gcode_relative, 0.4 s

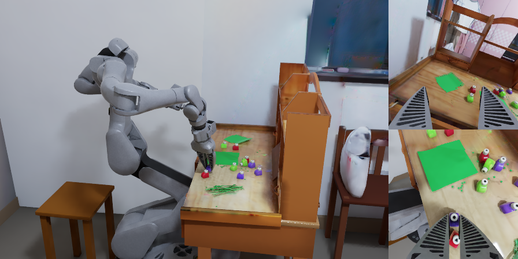R 433 -173 34, 16 34 -93, 90 -44 0, 22. L 361 253 148, 93 -2 -37, 11 -94 31, 119. Camera 518 -1770 795, -9 94 -34, 100 10 0

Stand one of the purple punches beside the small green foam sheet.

T1 G91 G1 X13.7 Y73.7 Z44.6 A-0.1 B0.2 C1.3 S16.4
T2 G91 G1 X0.0 Y0.0 Z0.0 A0.0 B0.0 C0.0 S118.6
